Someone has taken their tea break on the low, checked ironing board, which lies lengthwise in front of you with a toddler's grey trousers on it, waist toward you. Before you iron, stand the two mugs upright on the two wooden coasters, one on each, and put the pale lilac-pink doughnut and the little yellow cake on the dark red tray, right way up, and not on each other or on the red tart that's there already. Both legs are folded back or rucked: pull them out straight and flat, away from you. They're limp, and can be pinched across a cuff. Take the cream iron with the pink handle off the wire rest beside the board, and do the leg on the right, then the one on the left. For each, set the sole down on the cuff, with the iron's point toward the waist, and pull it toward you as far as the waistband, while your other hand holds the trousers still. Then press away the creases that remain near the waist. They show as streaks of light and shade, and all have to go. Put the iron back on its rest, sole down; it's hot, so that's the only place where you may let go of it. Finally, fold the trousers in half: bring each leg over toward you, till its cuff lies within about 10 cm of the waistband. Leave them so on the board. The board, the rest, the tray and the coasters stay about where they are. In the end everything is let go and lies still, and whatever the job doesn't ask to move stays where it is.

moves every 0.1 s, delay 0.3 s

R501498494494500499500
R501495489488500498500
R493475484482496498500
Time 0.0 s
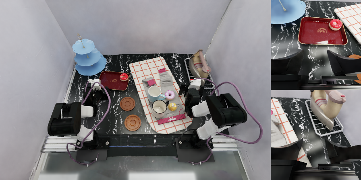C559 R593700373534525590594484469090 L436703372516536592599490486091

R483456484479491498500
R463447484474483499489
R447454479467475499489
R435478473459470498483
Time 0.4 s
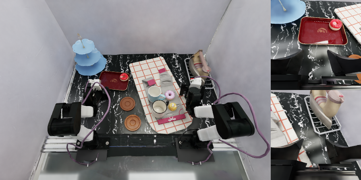C559 R593695371534532589594481471090 L436703372516536592599490486091

R431491468456468497490
R431499465456467496484
R432504464457468496490
R433505465459468496484
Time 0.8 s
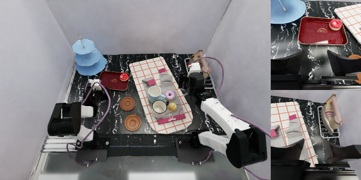C559 R577672372514546588598479496074 L436703372516536592599490486091

R432503467461468497490
R436502471466470497486
R440502475470472498492
R453502480477478498491
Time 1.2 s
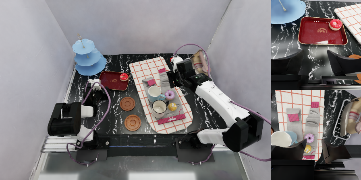C559 R555670368490575565593484533057 L436703372516536592599490486091

R463499486484483499500
R480497489490489499500
R490496490494493499500
R496495492497495500500
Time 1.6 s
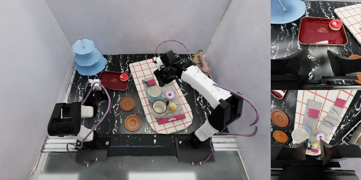C559 R536670366478589540582495557044 L436703372516536592599490486091

R497496493498496500500
R497496495499497500500
R496496496500497500500
R497496498
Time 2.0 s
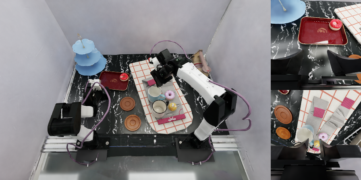C559 R533671364476591533579498562043 L436703372516536592599490486091

R497496499
R499498500
hold
hold
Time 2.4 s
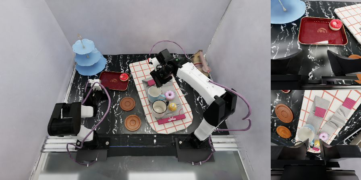C559 R532670363475592532577499563043 L436703372516536592599490486091

hold
R498510503501500501500
R495520506502500502500
R496531506
R497538504
R498532502501500501500
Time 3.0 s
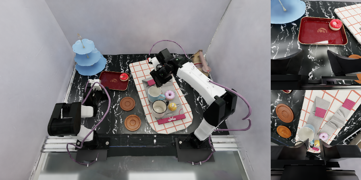C559 R532670364475591532577499564043 L436703372516536592599490486091

R498525502501500501500
R497513503
R498508503
R498506502
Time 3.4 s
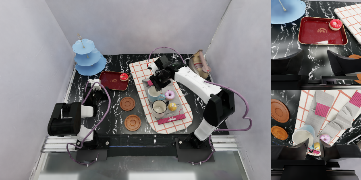C559 R533681363476593529577499564043 L436703372516536592599490486091

R499505501
R500505500
R500505500
R500504499
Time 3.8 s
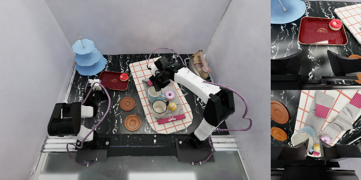C559 R532682364475592531577499564043 L436703372516536592599490486091

hold
hold
hold
hold
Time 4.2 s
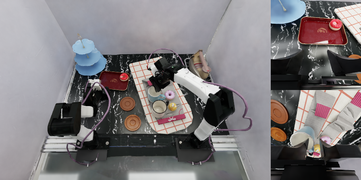C559 R532684363475592530577499564043 L436703372516536592599490486091

R500498500
R500498499
hold
hold
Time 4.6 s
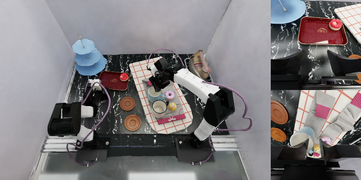C559 R532684364475592531577499564043 L436703372516536592599490486091

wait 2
R501498500500501500460
R501498500500501500460
R501499500501501500471
R501499500500501500495
R501499500500501500495
R500499500500501500495
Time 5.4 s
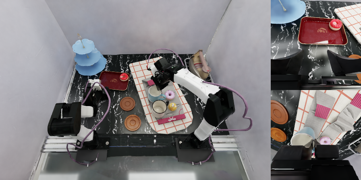C559 R532684364475592531576499564006 L436704372516536592599490486091

R503487496498501499495
R506475492496500497495
R492459498498502498495
R475447509501503500495
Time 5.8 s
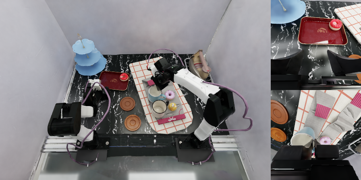C559 R532684363475592531577499564006 L436704372516536592599490486091

R453463516501504500495
R441490518498504499495
R437514506495505496495
R438521497495506495495
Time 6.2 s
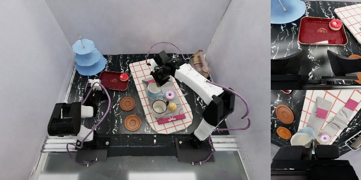C559 R528670364474591533577499564006 L436704372516536592599490486091

R439514485498506497495
R438505477501505499495
R447507475502504500495
R454514477501503500495
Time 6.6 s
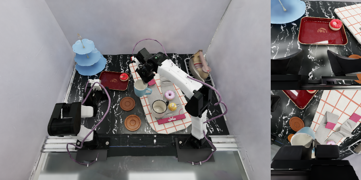C559 R506671366475592531577500564006 L436704372516536592599490486091

R475524487500503498495
R488529499500504498495
R497523508501504499495
R498516510502504499495
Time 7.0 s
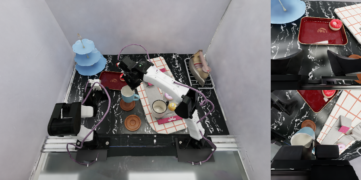C559 R489672356474591531576500565006 L436704372516536592599490486091

R497505512504503501495
R496500512504503502495
R497501512504502501495
R499501511503502501495
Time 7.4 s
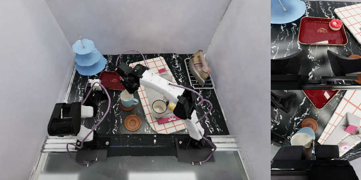C559 R487679353477593529577499564006 L436704372516536592599490486091

R499502509502502500495
R499502506
R500502504
R500503503
